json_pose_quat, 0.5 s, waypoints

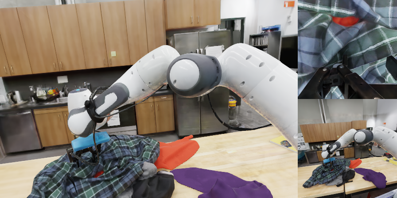R 554 562 134, 10 9 -99, -32 94 5, 66. Camera -207 437 594, 94 -23 -26, -27 -96 -9
{"arm": {"position": [0.554, 0.562, 0.134], "rotation": [0.058, -0.163, 0.984, 0.037], "gripper": 0.066}}

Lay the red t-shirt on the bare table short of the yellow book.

{"arm": {"position": [0.561, 0.532, 0.235], "rotation": [0.062, -0.145, 0.987, 0.040]}}
